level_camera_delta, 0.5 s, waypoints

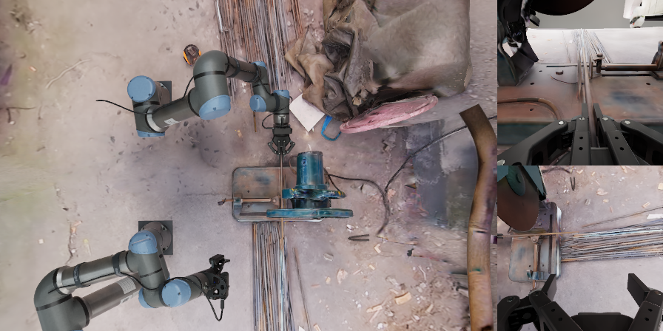R -124 1464 -368, 45 89 -2, -2 -1 -100, 87. L 93 1883 60, 1 22 -98, -100 -1 -1, 9. Camera 2009, -3 100 2, 100 3 0

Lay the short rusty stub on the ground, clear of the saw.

L457415512485503500491
